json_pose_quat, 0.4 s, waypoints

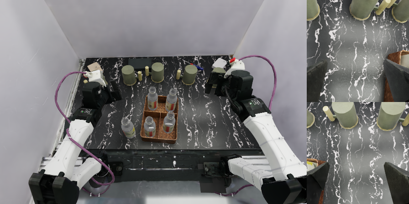R 343 -249 258, 89 3 -46, -2 -100 -9, 90. L 336 268 199, 89 -4 -46, 9 -96 25, 91. Camera -98 44 853, 50 1 -86, 1 -100 -1
{"right": {"position": [0.343, -0.249, 0.258], "rotation": [0.034, -0.855, 0.030, -0.517], "gripper": 0.090}, "left": {"position": [0.336, 0.268, 0.199], "rotation": [0.084, 0.849, 0.103, 0.512], "gripper": 0.091}}

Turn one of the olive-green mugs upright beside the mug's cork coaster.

{"left": {"position": [0.414, 0.320, 0.185], "rotation": [-0.098, 0.766, 0.201, 0.602]}}
